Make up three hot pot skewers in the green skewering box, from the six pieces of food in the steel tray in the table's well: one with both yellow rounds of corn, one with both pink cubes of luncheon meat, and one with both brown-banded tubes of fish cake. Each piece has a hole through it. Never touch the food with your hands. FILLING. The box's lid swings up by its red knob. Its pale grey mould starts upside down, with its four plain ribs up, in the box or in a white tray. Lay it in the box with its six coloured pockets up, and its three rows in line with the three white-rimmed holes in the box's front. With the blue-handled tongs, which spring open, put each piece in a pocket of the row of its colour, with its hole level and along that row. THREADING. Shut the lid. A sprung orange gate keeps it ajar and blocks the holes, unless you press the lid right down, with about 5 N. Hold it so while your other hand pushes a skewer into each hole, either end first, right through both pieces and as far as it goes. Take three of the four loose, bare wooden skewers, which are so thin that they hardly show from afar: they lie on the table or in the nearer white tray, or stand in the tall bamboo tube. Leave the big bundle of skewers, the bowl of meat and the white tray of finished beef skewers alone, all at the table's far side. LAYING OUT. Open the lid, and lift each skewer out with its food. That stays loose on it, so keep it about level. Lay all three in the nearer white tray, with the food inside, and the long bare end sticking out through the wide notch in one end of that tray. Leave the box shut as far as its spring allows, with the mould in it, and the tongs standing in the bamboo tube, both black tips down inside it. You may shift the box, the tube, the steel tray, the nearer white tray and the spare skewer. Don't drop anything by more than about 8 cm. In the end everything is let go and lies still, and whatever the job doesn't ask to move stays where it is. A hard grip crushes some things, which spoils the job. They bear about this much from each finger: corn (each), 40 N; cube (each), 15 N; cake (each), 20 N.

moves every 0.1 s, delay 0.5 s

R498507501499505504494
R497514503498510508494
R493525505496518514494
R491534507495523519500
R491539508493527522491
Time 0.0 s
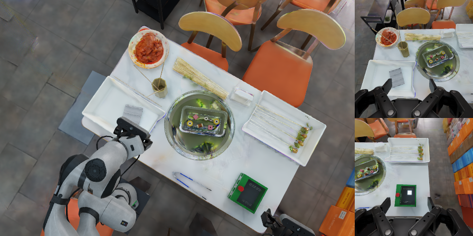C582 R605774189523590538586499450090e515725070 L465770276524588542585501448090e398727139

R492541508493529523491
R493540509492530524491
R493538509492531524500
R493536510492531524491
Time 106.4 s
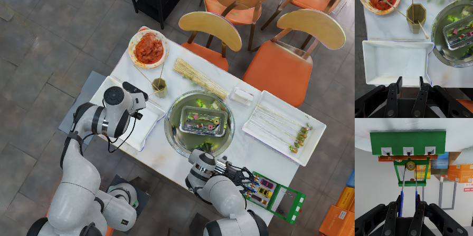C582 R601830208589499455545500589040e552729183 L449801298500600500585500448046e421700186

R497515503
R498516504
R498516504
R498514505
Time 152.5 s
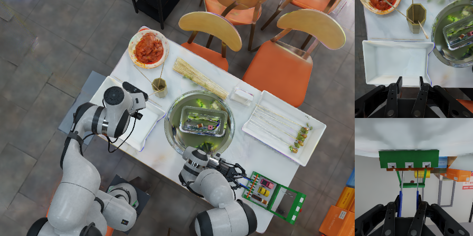C582 R594838212589495455545499589046e546737190 L449801298500600500585500448046e421700186

R482428533502491523500
R481435539502489528500
R479444543502489531500
R477461547502488534500
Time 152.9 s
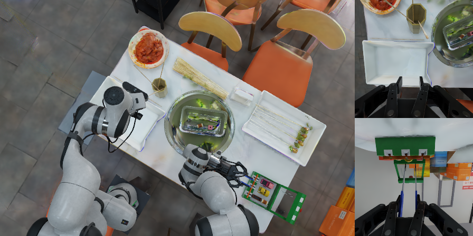C582 R593825217590499455545501590041e546729183 L449801298500600500585500448046e421700186

R473475552502489536500
R471490557502489537500
R470500560502489537500
R469506562501489537500
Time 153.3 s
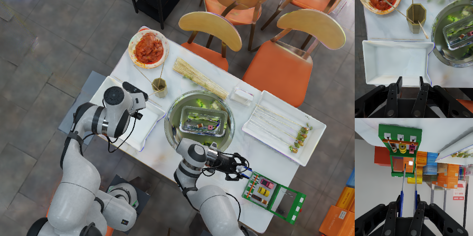C582 R587807229591519464535508593041e545716170 L449801298500600500585500448046e421700186

R469508563501488537500
R468512564501488537500
R467517566501488537500
R467530567501488536500
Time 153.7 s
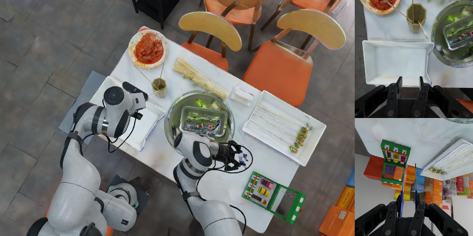C582 R580799246583552478517514598041e546708158 L449801298500600500585500448046e421700186

R467541567501489535500
R469555562501490532500
R471563558500491530500
R473567551500491527500
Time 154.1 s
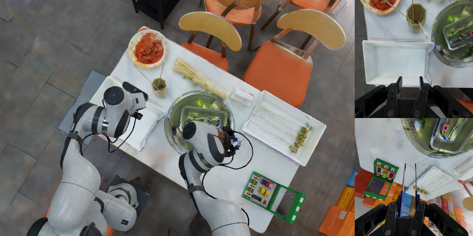C582 R571800264561579490499514599041e549708159 L449801298500600500585500448046e421700186

R474566547500492525500
R479559537500494521500
R482552529500496517500
R487542520500498512500
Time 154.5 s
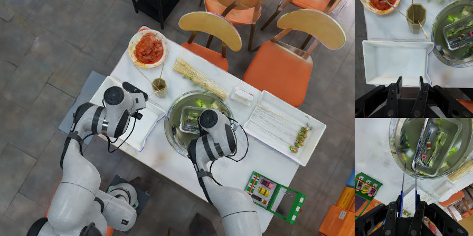C582 R562813283530596499481507598041e556715169 L449801298500600500585500448046e421700186

R489534514500499508500
R490526509500499506500
R492521506500500505500
R494512505500500504500
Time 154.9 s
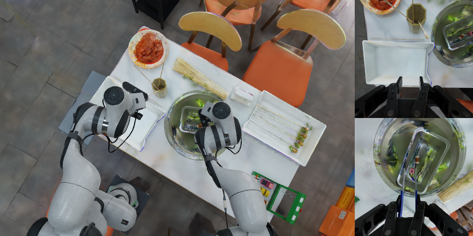C582 R558831293512599500474503596041e561724178 L449801298500600500585500448046e421700186

R495506504499500503500
R496502503
R497500504
R497500503
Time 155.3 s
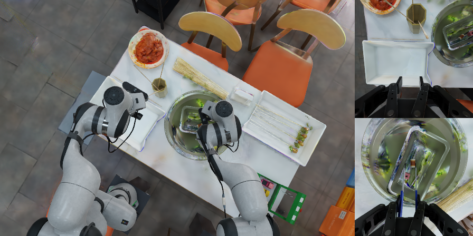C582 R556842296507600501472501596041e563731184 L449801298500600500585500448046e421700186

R497501503
R496502502
R496502501
R497501500
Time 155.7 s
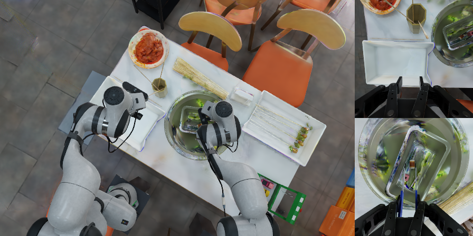C582 R555845296506600501472501596041e564732184 L449801298500600500585500448046e421700186

R498500499
hold
hold
hold
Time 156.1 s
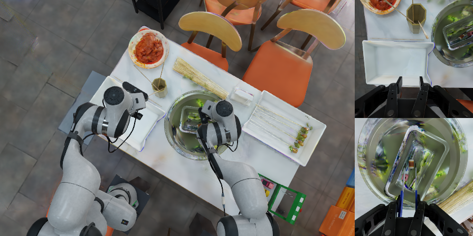C582 R555845297505600501472500596041e564733185 L449801298500600500585500448046e421700186

hold
hold
hold
hold
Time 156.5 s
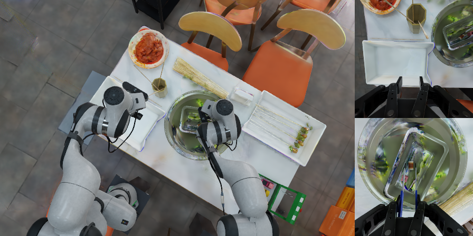C582 R555845297503600500472501596041e564734186 L449801298500600500585500448046e421700186

hold
R501505499
R502509499501501499500
R502512499
R502512500
R503513502
R503513503502501499500
R503514503503501498500
R503514503503501498500
R504511503502501498500
R504508503502501498500
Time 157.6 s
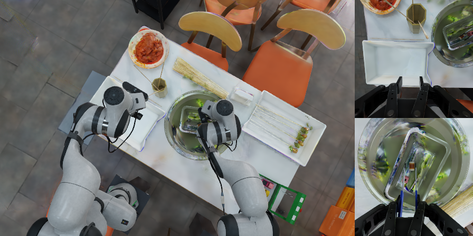C582 R554847296503600499472502596041e564734186 L449801298500600500585500448046e421700186

R504505504502501498500
R504503504502501498500
R504503504502501498500
R504503504502501498500
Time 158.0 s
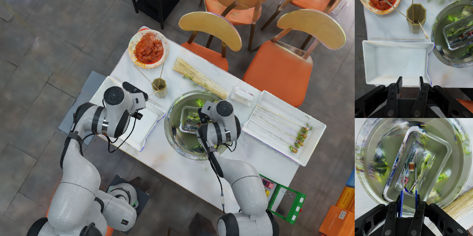C582 R554850296502600500472501596041e565735186 L449801298500600500585500448046e421700186

R504503504502501498500
R503503502502501498500
R502502501
hold
hold
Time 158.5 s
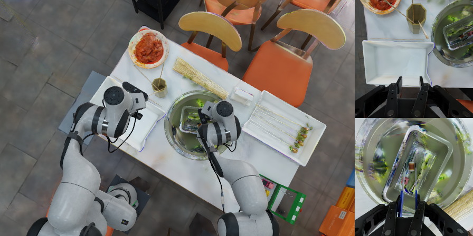C582 R554850296502600500472501596041e565735186 L449801298500600500585500448046e421700186

hold
hold
hold
hold
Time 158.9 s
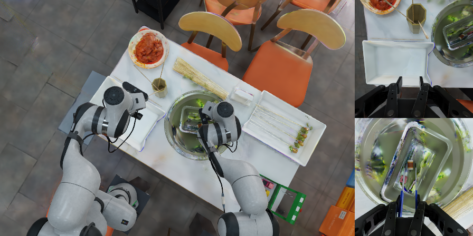C582 R555851297503600502473499596041e565736187 L449801298500600500585500448046e421700186

hold
hold
hold
hold
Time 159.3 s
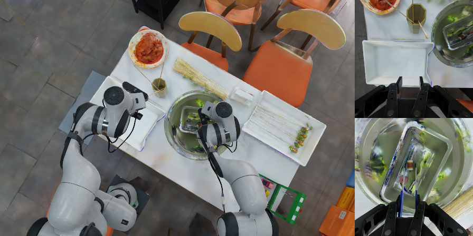C582 R555851297504600502473499596041e565736187 L449801298500600500585500448046e421700186

R500498499500500499492
R500499499500500499492
R500500499499500500492
hold
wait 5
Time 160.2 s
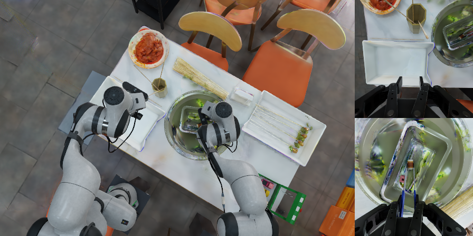C582 R555851297504600502473499596035e564735187 L449801298500600500585500448046e421700186

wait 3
R498492501
R498485501
R498473502
R497463502
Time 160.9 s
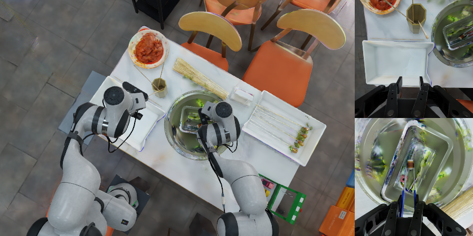C582 R555851297505600501473500596034e564735187 L449801298500600500585500448046e421700186

R496461501
R496463501
R496475500
R497487500
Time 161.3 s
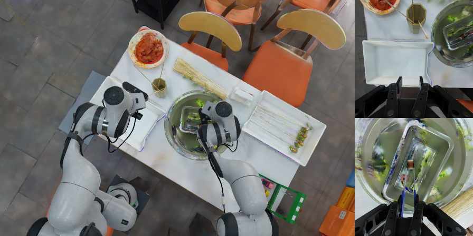C582 R556849297505600500474501596034e564734186 L449801298500600500585500448046e421700186

R497496500
R497500501501498503500
R497501501501498503500
R498501501
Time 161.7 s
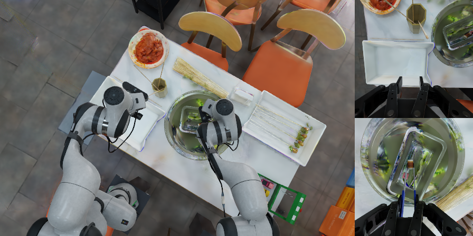C582 R556840297506600501475501597034e563731184 L449801298500600500585500448046e421700186

hold
hold
hold
hold
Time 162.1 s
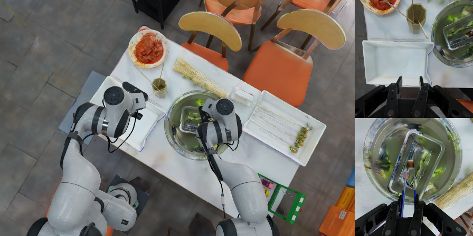C582 R555837297506600501474501597034e563730183 L449801298500600500585500448046e421700186

hold
hold
hold
hold
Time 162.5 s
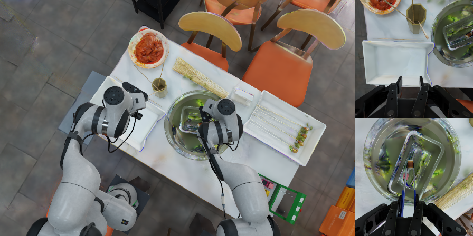C582 R555837297504600501473500596034e563730183 L449801298500600500585500448046e421700186

hold
R502490497500501499500
R504482493
R509464486500503499500
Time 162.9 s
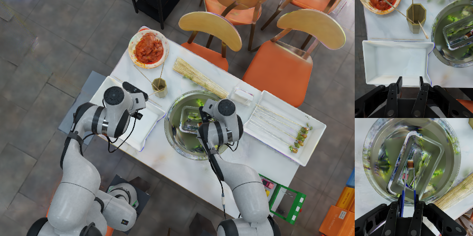C582 R555838297504600502473499596034e564730182 L449801298500600500585500448046e421700186

R512449479499504499500
R516435471498505499500
R518427466498505499500
R519424463498505498500
R519425462499505498500
R518427462499505498500
R518429463499505499500
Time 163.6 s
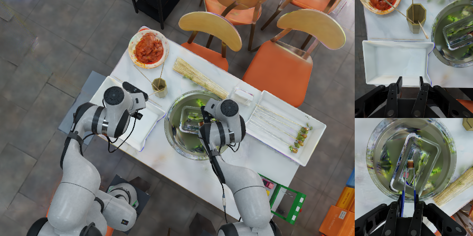C582 R557829296503600503476498597034e564726179 L449801298500600500585500448046e421700186

R519431462498505499500
R520432462498506499500
R524437458499507499500
R527440454499508499500
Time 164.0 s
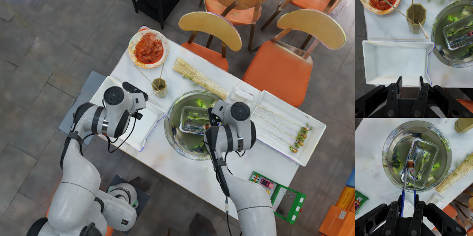C582 R562807288504600502481498598034e562716168 L449801298500600500585500448046e421700186

R533449447499509499500
R537457440499511499500
R540468433499512498500
R542476429500512498500
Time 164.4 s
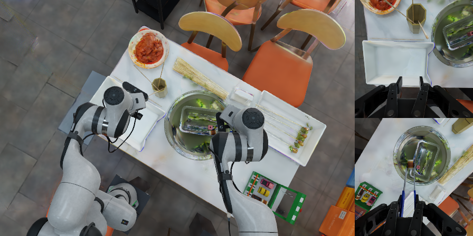C582 R567786278504600501486499599034e559708157 L449801298500600500585500448046e421700186

R542482426500513498500
R541485425500513499500
R540486425500513499500
R539485426500513499500
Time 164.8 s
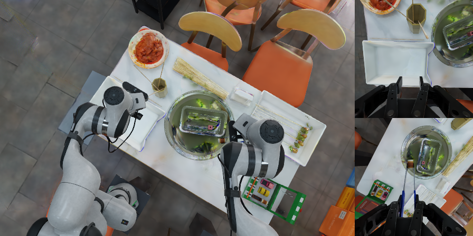C582 R576771265504600501495500600034e555703145 L449801298500600500585500448046e421700186

R538486426500513499500
R538488427500513499500
R537497428501513500500
R536505430501512500500
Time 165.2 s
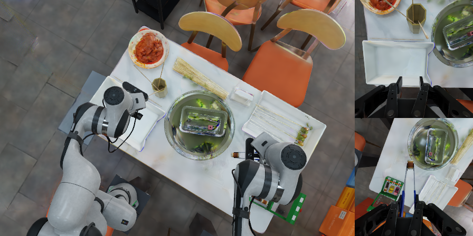C582 R589766246506600500508500600034e549700132 L449801298500600500585500448046e421700186

R534521434501511500500
R532533440501511499500
R528546449501509498500
R525555455501508498500
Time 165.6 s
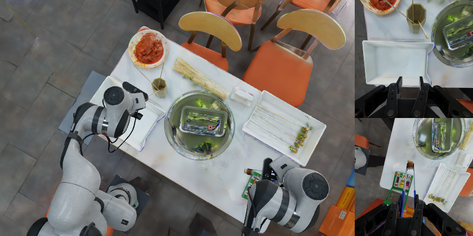C582 R602763225507600498521501598034e542699120 L449801298500600500585500448046e421700186

R522560460500506497500
R522562462500506497500
R522561463500505496500
R522560464500505496500
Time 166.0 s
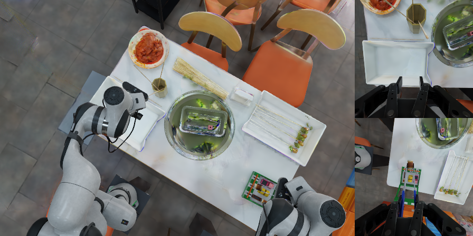C582 R612770207505600497532501595034e537700113 L449801298500600500585500448046e421700186

R522557465500505497500
R522555468499504497500
R520549475499503497500
R518544481499502498500
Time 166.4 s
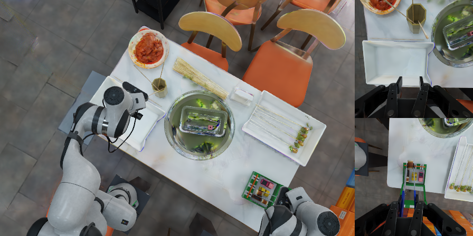C582 R618790196504600498540501592034e536701110 L449801298500600500585500448046e421700186

R515537489
R513531494
R512524497
R511520499
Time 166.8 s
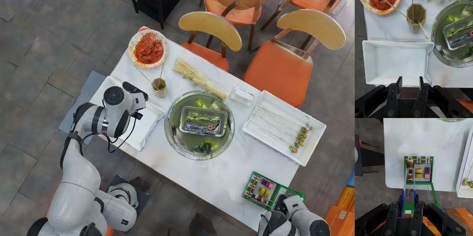C582 R623809186505600498545499589034e537700110 L449801298500600500585500448046e421700186

R510511499
R510505499
R510500499
R510497499
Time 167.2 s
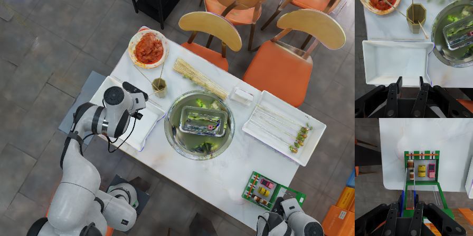C582 R624822182505600498547499588034e541700113 L449801298500600500585500448046e421700186

R510497499
R510497499
R509497500
R506497501
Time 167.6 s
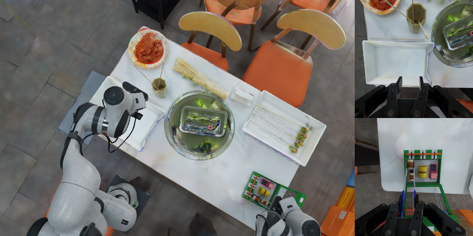C582 R624827183505600498547499588034e544699116 L449801298500600500585500448046e421700186

R504498503
R502499503
R500501503
R499501502
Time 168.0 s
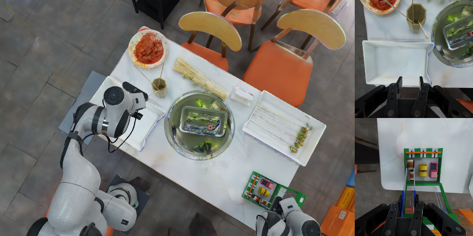C582 R626826182506600498546499589034e544699116 L449801298500600500585500448046e421700186

R498501501
R498500501
R498499500
hold
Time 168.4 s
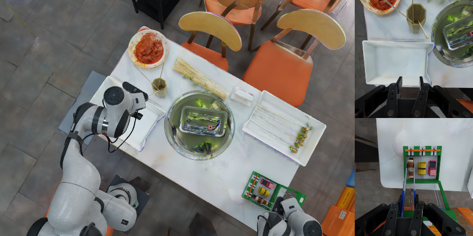C582 R627825182507600498546499589034e544699116 L449801298500600500585500448046e421700186

R499499499
R499499498
R499499499
hold
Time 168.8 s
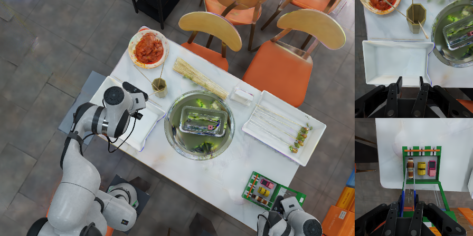C582 R627826183507600497546499589034e545699117 L449801298500600500585500448046e421700186

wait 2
R499503499
R498508500
R498508500
R498511500
R499513500
R499515500
R500516501
R500517501
R501515501
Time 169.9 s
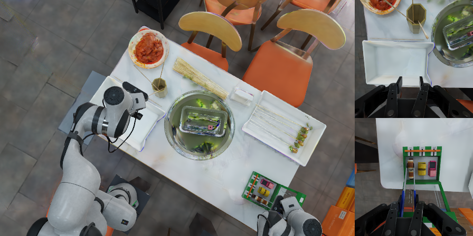C582 R627826182506600497546500589034e545699117 L449801298500600500585500448046e421700186

R501512501
R501509501
R501507500
R501506500
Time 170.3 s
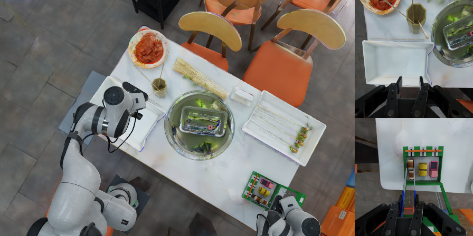C582 R627829182506600496546501589034e546699118 L449801298500600500585500448046e421700186

R500505500
R500504499
R500502499
hold
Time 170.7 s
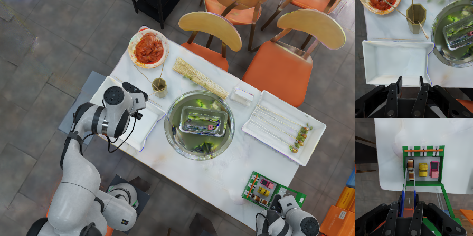C582 R627831182506600496546501589034e548699119 L449801298500600500585500448046e421700186

hold
hold
R501499500500500500506
R501499500500500500506
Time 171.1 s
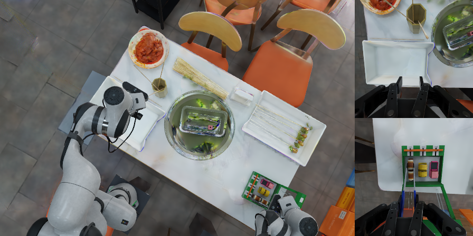C582 R627832182507600497546500589034e548699119 L449801298500600500585500448046e421700186

R501499500500500500506
hold
hold
hold
hold
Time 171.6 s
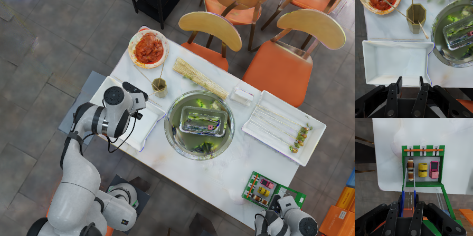C582 R627832182507600497546500589037e548699119 L449801298500600500585500448046e421700186

hold
hold
hold
hold
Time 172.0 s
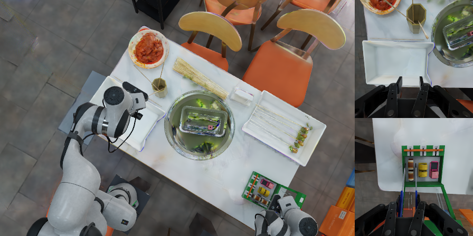C582 R627832182507600497546499589041e548699119 L449801298500600500585500448046e421700186

hold
R500490500
R499481500
R497468502
R494456505500499501500
R483456522501497502500
R471461539502494503500
R460472557502492504500
R454481567502492505500
R453490571501493506500
